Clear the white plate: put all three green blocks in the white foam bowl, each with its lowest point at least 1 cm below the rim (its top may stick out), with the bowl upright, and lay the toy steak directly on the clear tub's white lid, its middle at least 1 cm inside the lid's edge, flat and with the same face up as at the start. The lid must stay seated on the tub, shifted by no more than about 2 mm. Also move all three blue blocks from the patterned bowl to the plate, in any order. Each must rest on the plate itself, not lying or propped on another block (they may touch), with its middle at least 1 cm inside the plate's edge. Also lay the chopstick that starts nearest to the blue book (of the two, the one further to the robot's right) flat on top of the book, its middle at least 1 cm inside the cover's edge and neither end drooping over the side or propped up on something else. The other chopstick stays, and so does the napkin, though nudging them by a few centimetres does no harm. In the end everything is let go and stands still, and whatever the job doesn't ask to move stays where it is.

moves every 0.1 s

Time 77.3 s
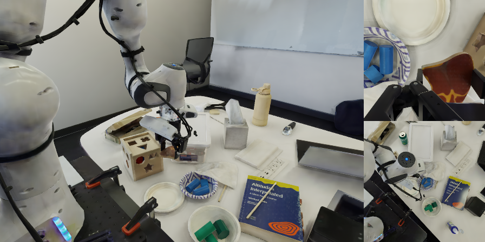C526 R489625423491599507419489558065e452465376

R519488529
R518488532
R519488533
R521488537
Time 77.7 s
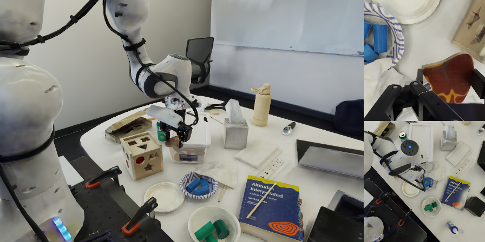C526 R493620434491599508419488558065e450465377

R519492530
R521495531
R522498532497501499490
R525499537497501499490
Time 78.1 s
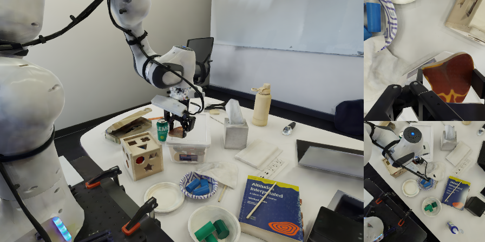C526 R496614444490599508420487558065e449466378

R522502530497501499490
R523505532497501499490
R525506534497501498490
R527506540497501498490
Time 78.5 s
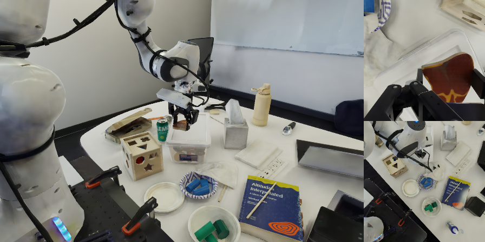C526 R500612455490599508420487558065e450469382

R524508533497501498490
R524519532497501499490
R524527529497501499490
R524532527496501499490
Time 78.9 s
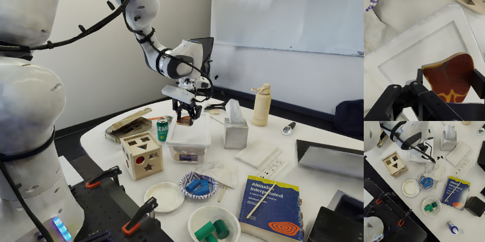C526 R504613465490599508420487558065e452475387

R522532524497501498490
R518533516497500498490
R514531509497500499490
R511529504
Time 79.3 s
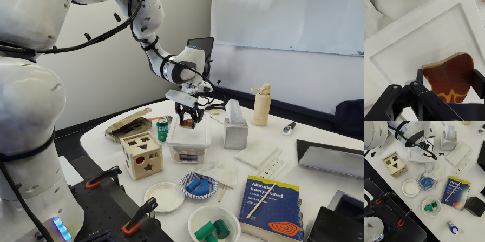C526 R507619469491599507420488558065e454481393

R509525502
R509520502
R507518501
R506517500
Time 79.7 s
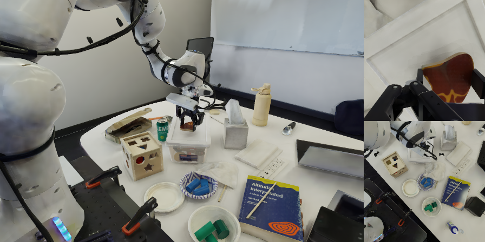C526 R507623470491599506419489558065e455484394

R505518498
R504519498
R505518498
R506515499
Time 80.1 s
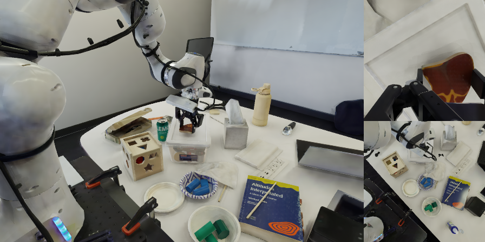C526 R506625469490599504419489558065e455485395

R507513500
R508511501
R508511501
R508511501
